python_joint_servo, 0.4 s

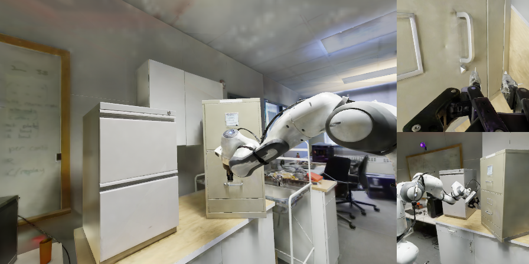R joints 6 3 -15 -110 -41 144 -27, 685 -166 450, 50 -46 -74, -52 52 -68, 28. Camera 38 527 682, 80 -60 5, -59 -80 -4
arm.servo_j([0.112, 0.057, -0.269, -1.927, -0.709, 2.507, -0.480])
arm.gripper.move(0.028)

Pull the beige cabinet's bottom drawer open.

arm.servo_j([0.083, 0.029, -0.293, -1.979, -0.788, 2.562, -0.523])
arm.gripper.move(0.030)
